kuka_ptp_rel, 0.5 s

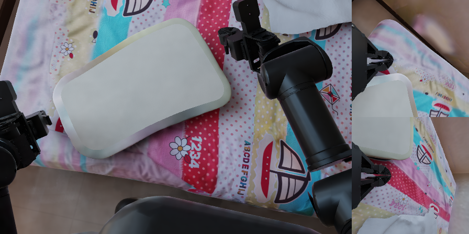R joints -35 -9 37 -60 -16 39 15, 594 -43 65, 53 43 -73, 60 -80 -3, 0. L joints 23 6 29 -124 39 72 25, 282 417 60, 41 22 -88, 48 -88 0, 0. Camera 149 27 929, 21 3 -98, 15 -99 0

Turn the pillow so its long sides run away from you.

R: PTP_REL {A1 1.12, A2 1.93, A3 0.56, A4 1.56, A5 0.54, A6 -1.74, A7 -1.63}
L: PTP_REL {A1 -0.32, A2 0.78, A3 -4.56, A4 3.85, A5 1.27, A6 -5.19, A7 3.27}
